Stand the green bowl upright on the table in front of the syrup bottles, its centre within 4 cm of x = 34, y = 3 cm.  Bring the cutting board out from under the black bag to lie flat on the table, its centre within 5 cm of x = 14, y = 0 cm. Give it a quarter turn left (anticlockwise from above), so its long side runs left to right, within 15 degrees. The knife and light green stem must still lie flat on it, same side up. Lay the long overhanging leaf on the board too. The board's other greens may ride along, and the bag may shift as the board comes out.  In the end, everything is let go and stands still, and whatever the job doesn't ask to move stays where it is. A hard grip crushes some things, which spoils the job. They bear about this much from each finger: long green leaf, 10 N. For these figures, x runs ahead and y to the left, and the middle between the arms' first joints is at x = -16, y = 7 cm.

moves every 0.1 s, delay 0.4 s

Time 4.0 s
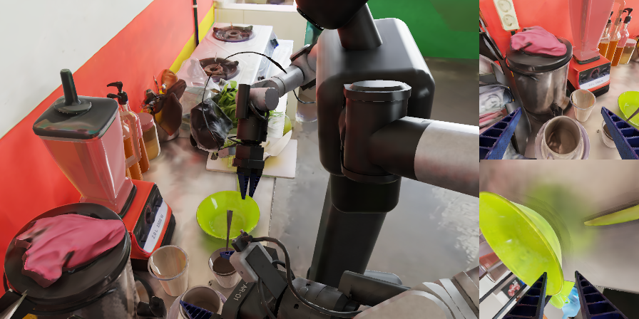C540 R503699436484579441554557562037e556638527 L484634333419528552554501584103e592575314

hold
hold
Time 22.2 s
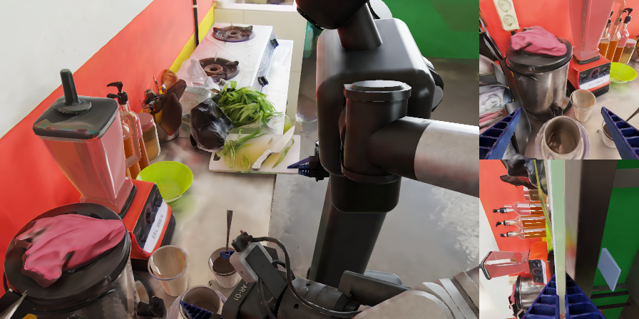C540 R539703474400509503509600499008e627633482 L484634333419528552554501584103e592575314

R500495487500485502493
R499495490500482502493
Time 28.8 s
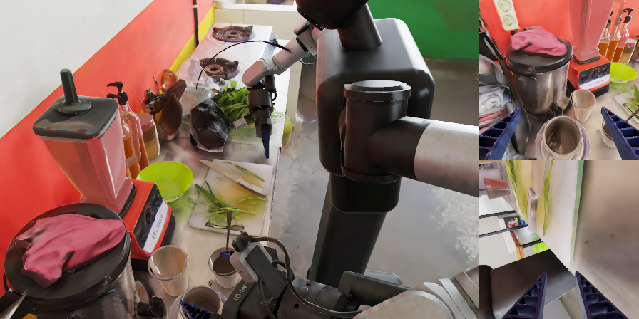C540 R523700489501551414506586551042e561617541 L484634333419528552554501584103e592575314

R503497501
R502501501
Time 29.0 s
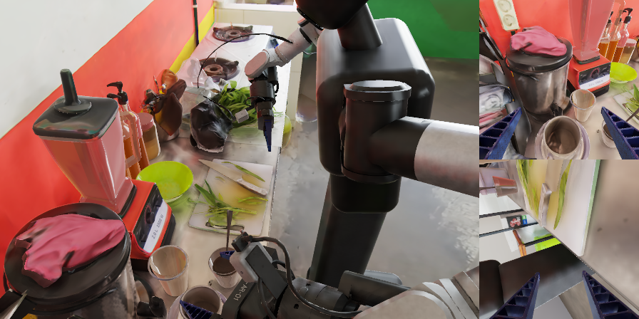C540 R524693491501551414505586550059e563610544 L484634333419528552554501584103e592575314

R501502502
R501502502
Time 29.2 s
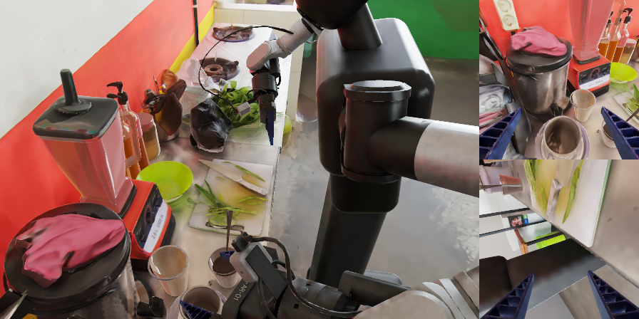C540 R526688492501551414506586551069e564604545 L484634333419528552554501584103e592575314

R501502502
R501501501
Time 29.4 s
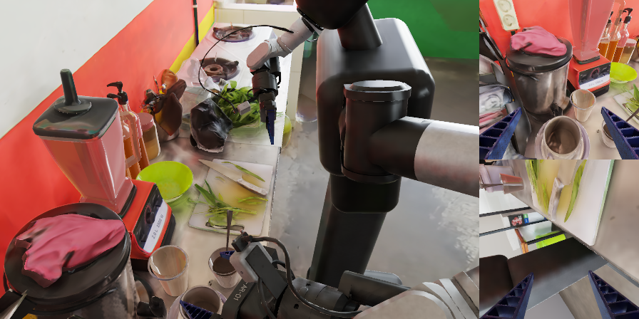C540 R526687491502551414506586551070e564604546 L484634333419528552554501584103e592575314

hold
hold
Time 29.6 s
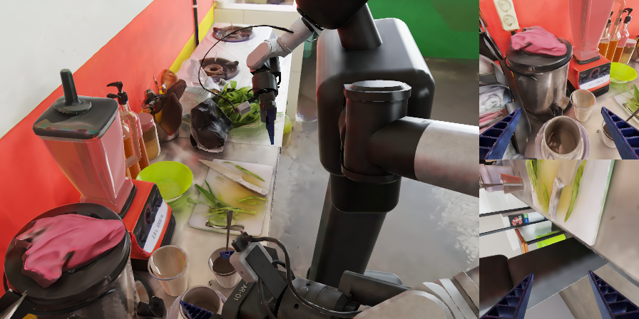C540 R526687491502551414506586551070e564604546 L484634333419528552554501584103e592575314

hold
hold
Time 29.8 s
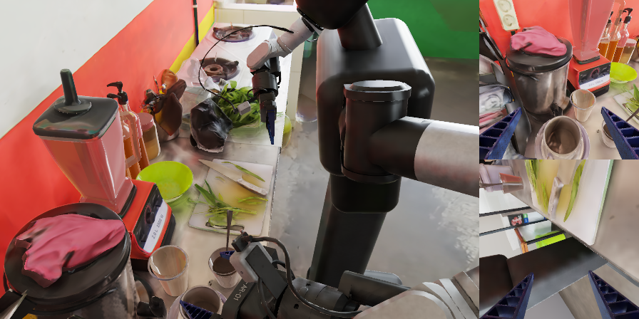C540 R526687492502551414506586551070e564604546 L484634333419528552554501584103e592575314

hold
hold
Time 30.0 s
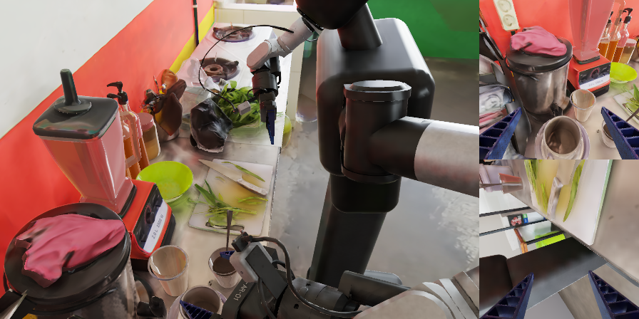C540 R526687492502551414506586551070e564604546 L484634333419528552554501584103e592575314

hold
hold
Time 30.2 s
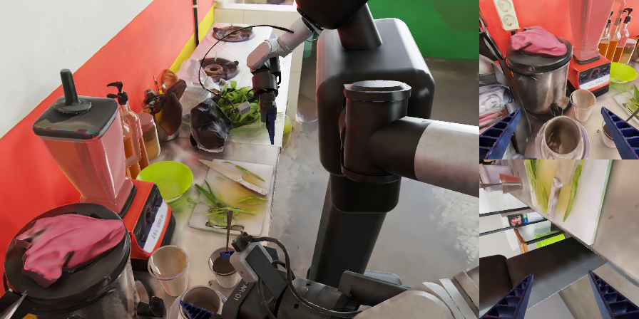C540 R526687492502551414506586551070e564604546 L484634333419528552554501584103e592575314

hold
hold
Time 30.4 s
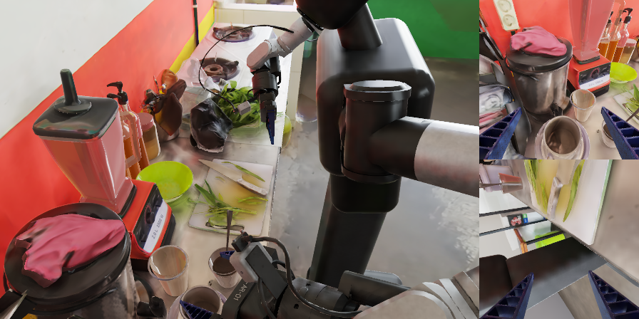C540 R526687492502551414506586551070e565604546 L484634333419528552554501584103e592575314

hold
hold
